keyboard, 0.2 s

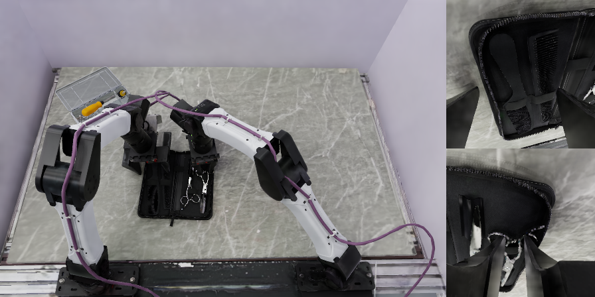R -22 941 489, 1 100 9, 98 -2 18, 21. L -177 935 483, 24 97 7, 97 -24 -3, 88. Camera 960, 3 86 51, 100 -4 0

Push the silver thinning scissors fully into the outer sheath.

R> w1 q1 x13
